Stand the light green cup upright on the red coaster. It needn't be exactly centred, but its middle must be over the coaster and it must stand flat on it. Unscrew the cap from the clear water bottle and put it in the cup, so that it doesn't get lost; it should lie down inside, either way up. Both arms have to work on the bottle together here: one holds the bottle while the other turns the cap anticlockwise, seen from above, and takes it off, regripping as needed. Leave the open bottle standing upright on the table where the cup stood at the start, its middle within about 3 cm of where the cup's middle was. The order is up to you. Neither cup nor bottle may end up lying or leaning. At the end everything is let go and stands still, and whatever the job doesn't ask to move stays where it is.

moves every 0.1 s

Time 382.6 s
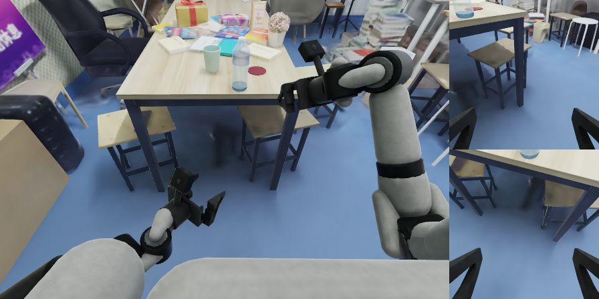C546 R545585376473565571594500535090e581592284 L493622334561517577578499438089e418583231

R494463498499496500500 L520471487504508497500e502471503
R494471497498498499500 L513480492502505498500e503473505
R493461497498497499500 L519472488503508498500
R489452497500492500500 L525466484505511498500
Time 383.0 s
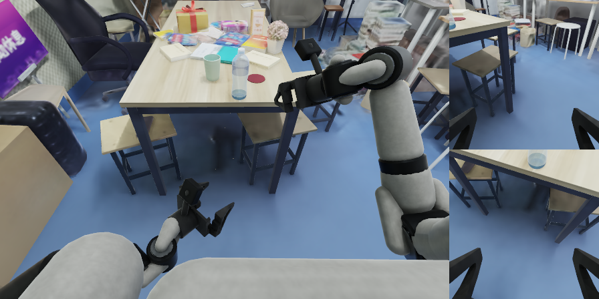C546 R543583375469566569591500541090e582590285 L500626329570514570571499430089e420585231

R494462498499497499500 L521471487504508497500
R495458499501496499500 L520472487503508497500e506475502
R494475496497498499500 L513480492502505498500e506476504
R497485498 L507483497502503499500
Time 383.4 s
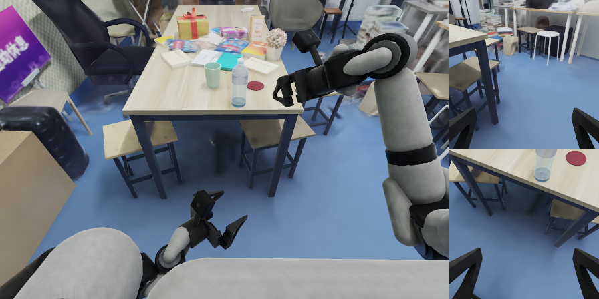C546 R541580375467566568589499545090e585587287 L507629324576511564564499423089e422588231

R497496498 L499490503
L502493500
R499502499 L502495499
R499502499 L502496499
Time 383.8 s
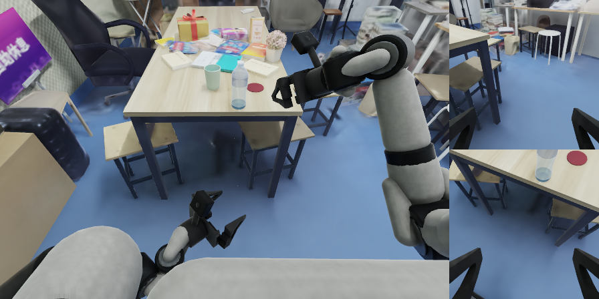C546 R541580375467566567589499545090e584587287 L506629325576511564564500423089e422588231

R499501499 L502496499
L501496500
R499498499 L500497501
R501498501
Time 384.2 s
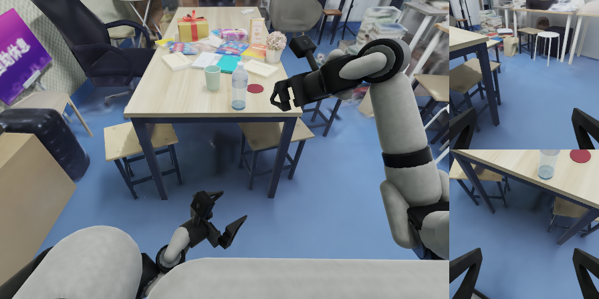C546 R540582374466567566589500545090e584588287 L507630324577510563564500423089e423589231

R501499501
hold
hold
hold
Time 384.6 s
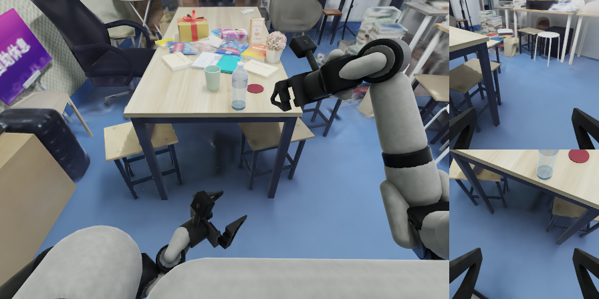C546 R540582375467567566589500545090e584588287 L507630324577510564564500423089e423589232

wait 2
B505500501
B510501501
B515501500
B518501500
B520501500
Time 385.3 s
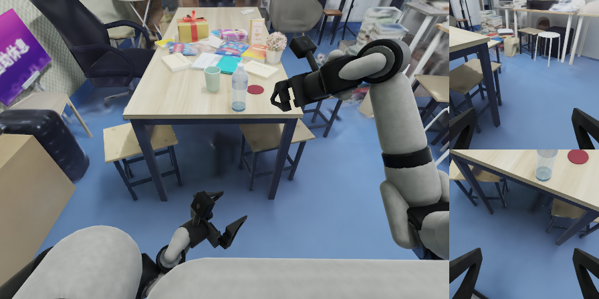C546 R540582375467567566589500545090e584588287 L507630324577510564564500423089e423589231

B520502500
B520502500
B520502500
B519502500
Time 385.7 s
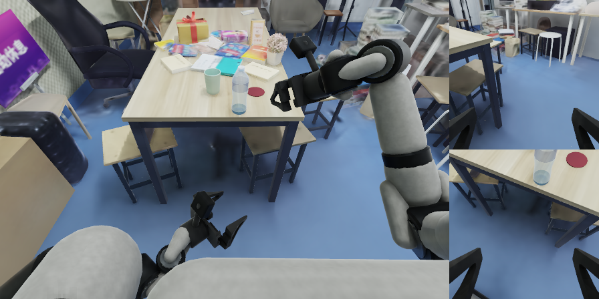C546 R540582375467567566589500545090e584588287 L507630324577510564564500423089e423589231

B519502500
B519502500
B519502500
B520502500
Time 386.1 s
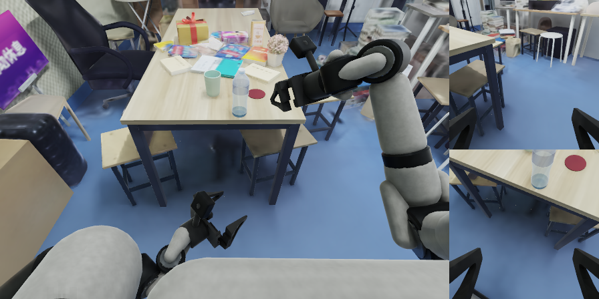C546 R540582375467567566589500545090e584588287 L507630324577510564564500423089e423589231

B520502500
B520502500
B519502500
B519502500
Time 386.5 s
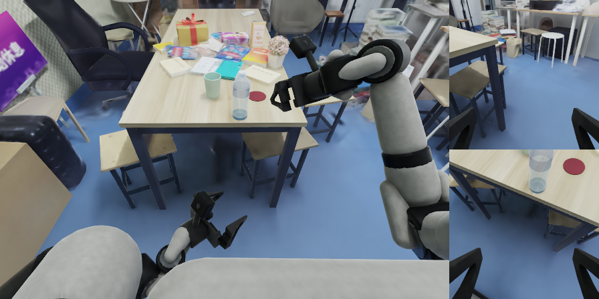C546 R540582375467567566589500545090e584588287 L507630324577510564564500423089e423589231

B519502500
B519502500
B520502500
B520502500
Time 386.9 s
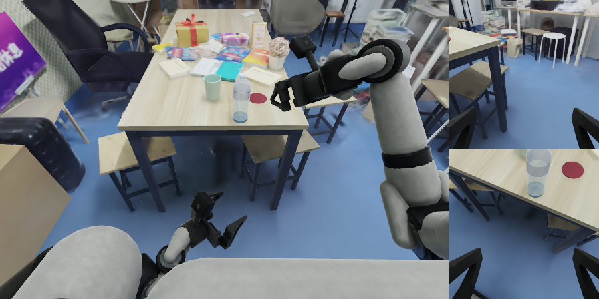C546 R540582375467567566589500545090e584588287 L507630324577510564564500423089e423589231

B520502500
B520502500
B519502500
B519502500
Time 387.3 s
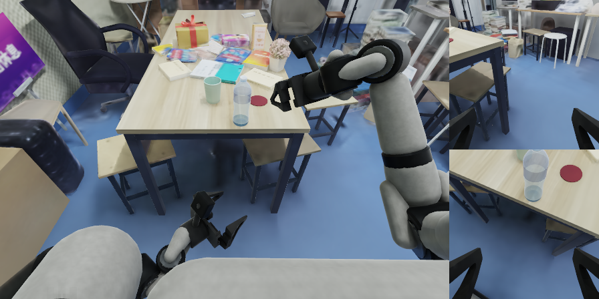C546 R540582375467567566589500545090e584588287 L507630324577510564564500423089e423589231

B519502500
B519502500
B520502500
B520502500
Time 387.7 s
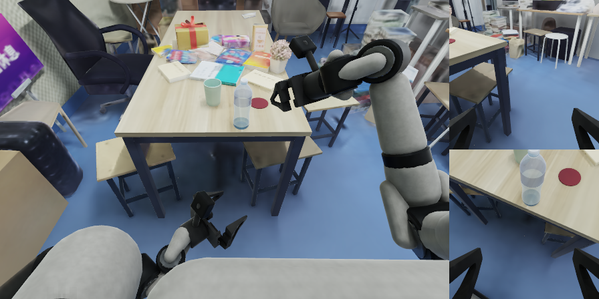C546 R540582375467567566589500545090e584588287 L507630324577510564564500423089e423589231

B520502500
B519502500
B519502500
B519502500
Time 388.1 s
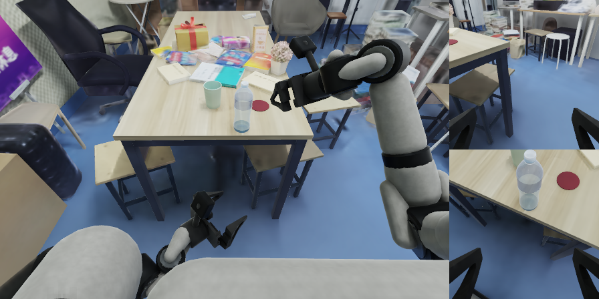C546 R540582375467567566589500545090e584588287 L507630324577510564564500423089e423589231

B519502500
B520502500
B520502500
B520502500
